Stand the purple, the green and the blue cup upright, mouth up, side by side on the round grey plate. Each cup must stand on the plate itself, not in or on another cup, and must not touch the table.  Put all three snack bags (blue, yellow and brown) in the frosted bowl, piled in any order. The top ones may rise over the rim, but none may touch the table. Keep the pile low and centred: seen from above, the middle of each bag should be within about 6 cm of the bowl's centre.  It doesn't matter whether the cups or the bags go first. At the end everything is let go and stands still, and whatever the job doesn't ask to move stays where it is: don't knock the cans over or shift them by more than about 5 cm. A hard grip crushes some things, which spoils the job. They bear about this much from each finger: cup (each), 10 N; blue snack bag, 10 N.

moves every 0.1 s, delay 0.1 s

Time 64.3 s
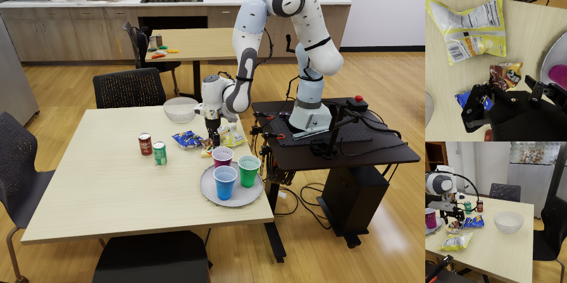C537 R505710515502600500525500403087e564550531

R492506498499499502460
R493504498499499502460
R493504499500499502460
R495504499500499501460
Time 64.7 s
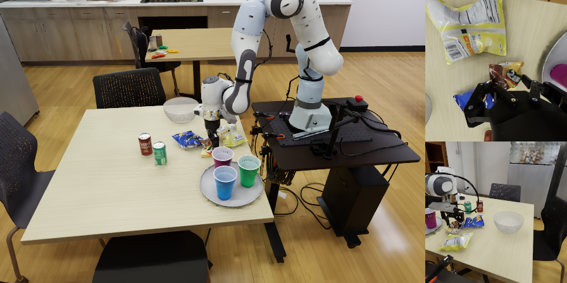C537 R504711515501600500525500403069e563551530

R497504500500499501462
R498503500500499501472
R500503500500499500477
R500502500500500500477
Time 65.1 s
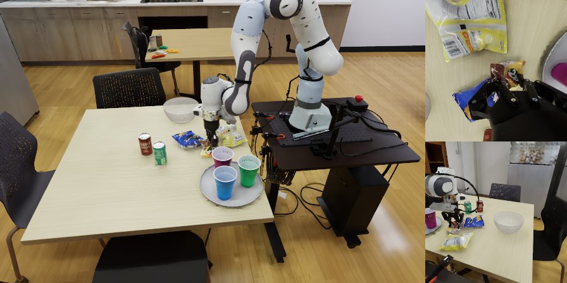C537 R503712514500600500526500403048e562552530

R501502500500500500477
R501502500
R501502500
R501502500
R501502500
R501494500
R501487500
R501472501
R501456501
R503446501
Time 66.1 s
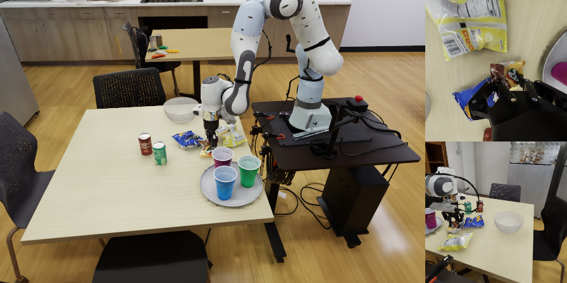C537 R502711514499600499526500404048e563551530

R506439502
R511451504
R514465505
R516478505502500497490
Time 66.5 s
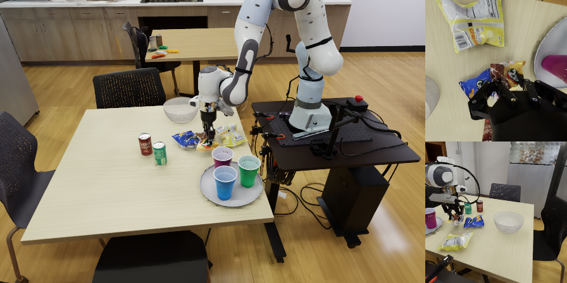C537 R499699513498600498526499403048e569546532

R516486505502500497490
R514489505502500498490
R513489505
R511489504
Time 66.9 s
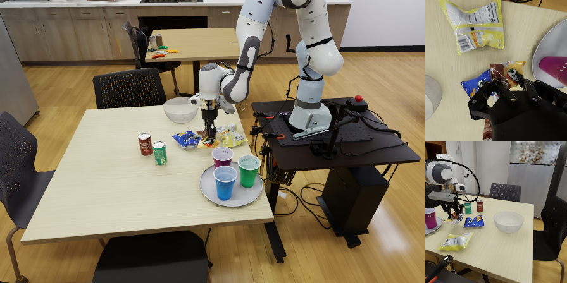C537 R501698514499600499526499403048e572544533

R507490503
R504492502
R501496501
hold
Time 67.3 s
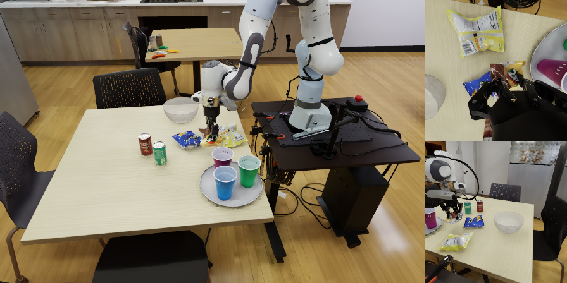C537 R503694515500600500526500404048e575541533

R499503500
R498504499
R498504499
R498503499
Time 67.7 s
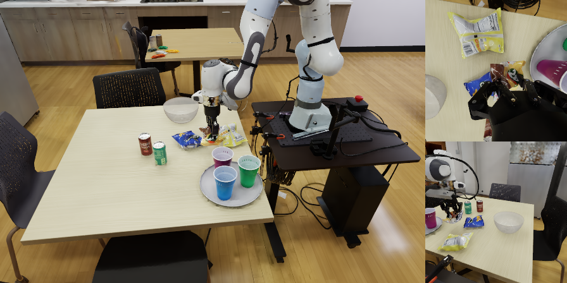C537 R504694515500600500526500403048e575541534

R497503499
R497503499
R497503499
R497503499
R497502499
R496501499
R496501499
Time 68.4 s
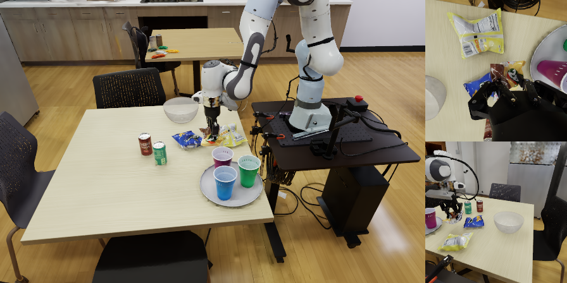C537 R504695515500600500526500403048e575541534

R497500499
hold
hold
hold
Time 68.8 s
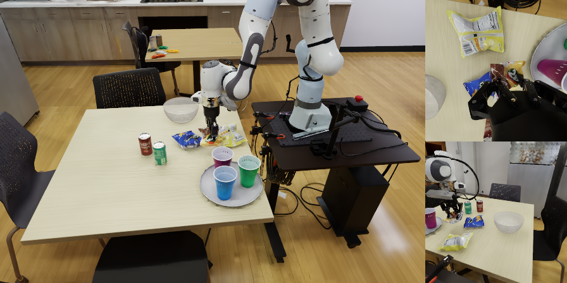C537 R503695515500600500526500403048e575542534

hold
R496492508
R491483517
R485479528
R483475538500498499490
R483475544500497498490
R483477545500497498490
